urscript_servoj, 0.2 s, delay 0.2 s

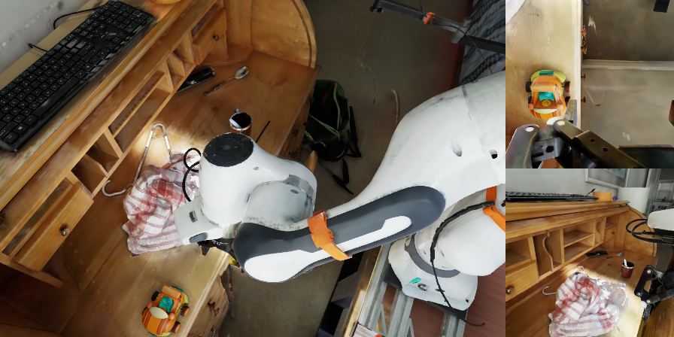R joints -16 -8 46 -137 23 135 -81, 421 277 402, -1 19 -98, -100 -6 0, 88. Camera 276 424 1113, 24 -46 -86, -88 -47 0
servoj([-0.2864, -0.1443, 0.7991, -2.3872, 0.4022, 2.3477, -1.4092])
rq_move(0)

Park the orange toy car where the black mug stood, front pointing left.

servoj([-0.2846, -0.1513, 0.7888, -2.3753, 0.4271, 2.3274, -1.4243])
